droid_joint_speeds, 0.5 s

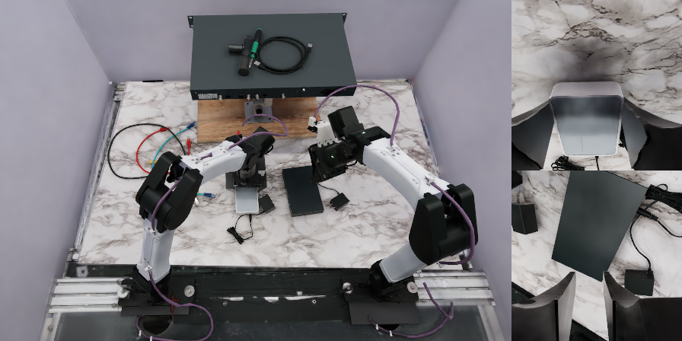R joints 19 90 68 -45 -16 -3, 293 -151 120, 25 39 -89, 45 -85 -25, 29. L joints -39 116 81 -43 -9 -41, 311 60 22, 25 1 -97, 4 -100 0, 70. Camera -156 40 965, 49 -1 -87, -2 -100 0

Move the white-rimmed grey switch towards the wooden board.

[0.47, -0.01, 0.04, -0.29, 0.16, -1.15, 0.86, -0.07, -0.05, -0.13, 0.05, -0.02, -0.04, 0.34]
